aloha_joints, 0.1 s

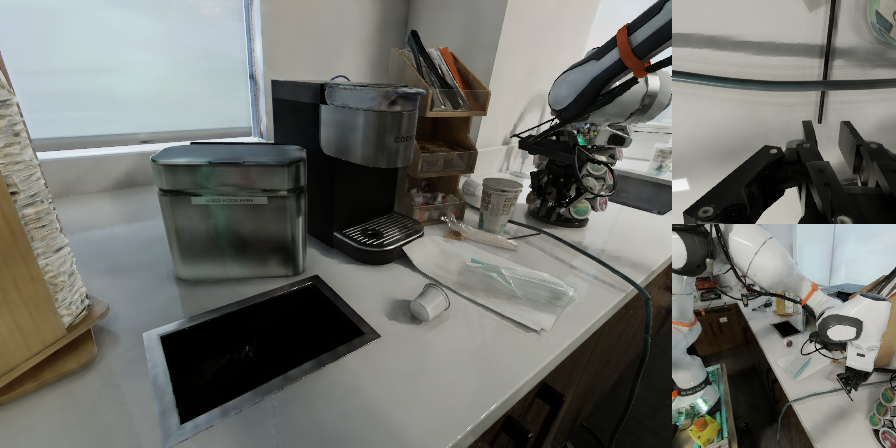R joints -25 24 -7 -107 5 134 65, 547 -341 62, 3 -1 -100, 98 -19 3, 25. Camera 267 487 351, 73 -54 -43, -58 -81 4
[-0.442, 0.425, -0.130, -1.867, 0.088, 2.332, 1.130, 0.28]

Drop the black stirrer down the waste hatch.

[-0.430, 0.477, -0.137, -1.814, 0.089, 2.303, 1.181, 0.27]
